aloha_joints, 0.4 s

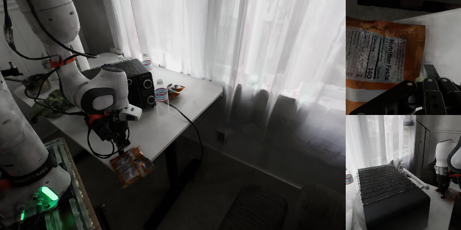R joints 7 6 -5 -169 -10 165 8, 261 16 22, -19 -5 -98, -9 100 -4, 0. Camera 149 -575 627, 42 66 -62, 81 -58 -7
[0.129, 0.108, -0.081, -2.952, -0.169, 2.882, 0.144, 0.00]

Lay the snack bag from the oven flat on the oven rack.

[0.105, 0.112, -0.118, -2.952, -0.203, 2.891, 0.111, 0.00]
